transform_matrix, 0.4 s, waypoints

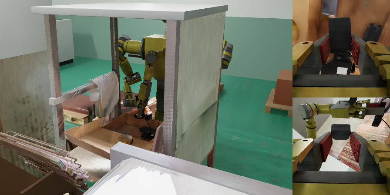R 299 -13 201, 62 63 46, 50 13 -86, 32. L 518 60 173, 10 -14 -98, -99 -14 -9, 31. Camera 1910 835 863, -83 -44 -34, -47 88 0
right matrix: 0.599 0.501 0.625 0.299 -0.766 0.130 0.630 -0.013 0.235 -0.856 0.461 0.201; gripper: 0.032
left matrix: 0.122 -0.987 0.104 0.518 -0.981 -0.136 -0.141 0.060 0.153 -0.085 -0.984 0.173; gripper: 0.031

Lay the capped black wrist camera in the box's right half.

right matrix: 0.728 0.223 0.649 0.345 -0.677 0.389 0.625 0.052 -0.112 -0.894 0.434 0.210; gripper: 0.000
left matrix: 0.138 -0.970 0.198 0.466 -0.982 -0.159 -0.096 0.021 0.125 -0.181 -0.975 0.227; gripper: 0.000
